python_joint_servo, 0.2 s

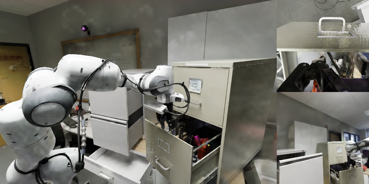R joints 47 -20 -73 -112 -21 109 5, 454 -308 424, 4 -3 -100, 41 91 -1, 56. Camera -171 -547 806, 81 53 -24, 54 -84 -4
arm.servo_j([0.826, -0.341, -1.277, -1.963, -0.363, 1.895, 0.091])
arm.gripper.move(0.056)

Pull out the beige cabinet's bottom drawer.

arm.servo_j([0.581, -0.518, -1.037, -2.158, -0.471, 1.849, 0.167])
arm.gripper.move(0.057)
